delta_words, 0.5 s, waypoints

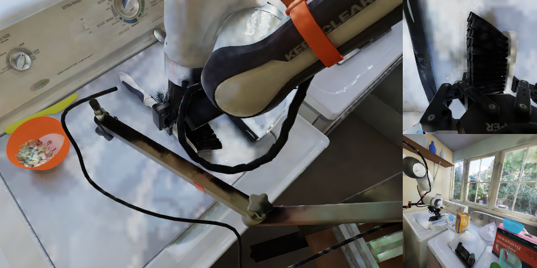R -39 518 292, -12 99 -8, -81 -14 -57, 72. Camera 533, 0 89 46, 100 0 0

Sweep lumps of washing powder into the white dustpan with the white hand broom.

R left 1 tipaway 0 close 40
